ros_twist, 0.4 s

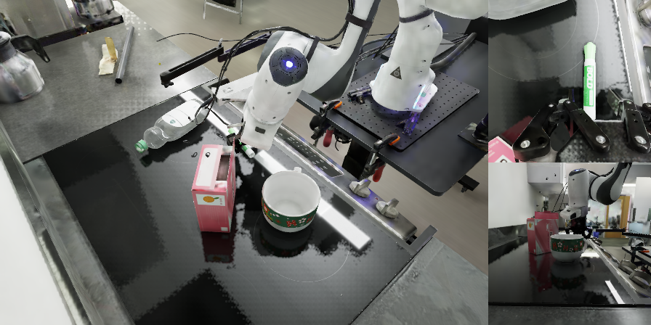R 506 -122 22, -7 -42 -91, -99 12 2, 56. Camera 903 362 634, -42 -53 -74, -78 63 0

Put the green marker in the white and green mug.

twist: {linear: {x: 0.000, y: 0.000, z: -0.002}, angular: {x: 0.00, y: 0.00, z: 0.00}}
gripper: {position: 0.056}
